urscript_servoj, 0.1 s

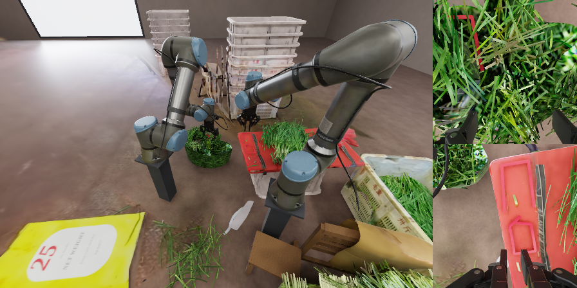R joints -31 -88 -128 -55 91 41, 317 -87 141, 1 -1 -100, 30 -95 2, 20. L joints -91 -129 -129 -14 91 0, 440 221 -108, -1 0 -100, -3 -100 0, 88. Camera -533 -241 745, 70 29 -65, 38 -92 0
servoj([-0.5428, -1.5289, -2.2344, -0.9658, 1.5893, 0.7225]) # right
rq_move(197) # right
servoj([-1.5892, -2.2497, -2.2500, -0.2449, 1.5864, 0.0084]) # left
rq_move(0) # left

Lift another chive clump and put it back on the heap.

servoj([-1.5609, -2.2592, -2.2164, -0.2659, 1.5874, 0.0353]) # left
